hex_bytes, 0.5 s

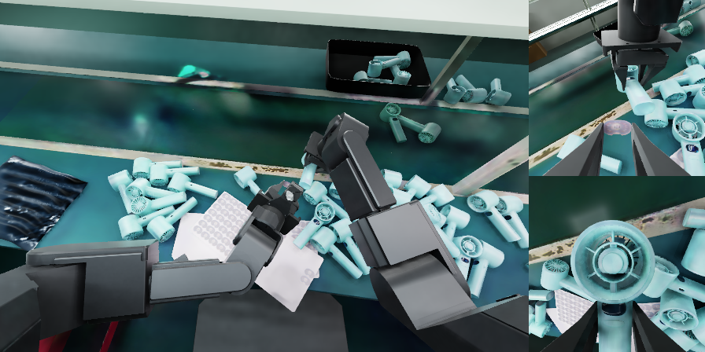R 128 540 343, -27 96 11, 87 29 -39, 30. L 53 488 248, 41 33 85, 81 28 -51, 27. Base. Camera 674, 0 87 50, 100 0 0

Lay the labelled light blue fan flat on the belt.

8796F181D83578C917FFF83F8048D37F282F7FFC37800800800
